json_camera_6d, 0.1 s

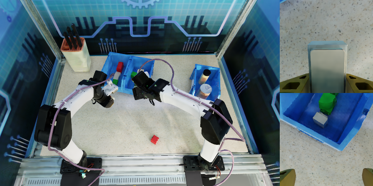R 22 -7 896, -14 -3 99, 96 -24 13, 74. L -185 51 944, 15 32 94, 79 53 -31, 31. Camera 918, 1 -51 -86
{"right": {"position": [0.022, -0.007, 0.896], "rotation": [-0.237, -0.970, -0.062, 0.961, -0.243, 0.132], "gripper": 0.074}, "left": {"position": [-0.185, 0.051, 0.944], "rotation": [0.594, -0.786, 0.169, 0.790, 0.531, -0.308], "gripper": 0.031}}

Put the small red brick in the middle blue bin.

{"right": {"position": [0.034, 0.038, 0.865], "rotation": [-0.391, -0.920, -0.013, 0.898, -0.384, 0.215], "gripper": 0.074}, "left": {"position": [-0.193, 0.020, 0.936], "rotation": [0.513, -0.835, 0.197, 0.848, 0.459, -0.263], "gripper": 0.000}}
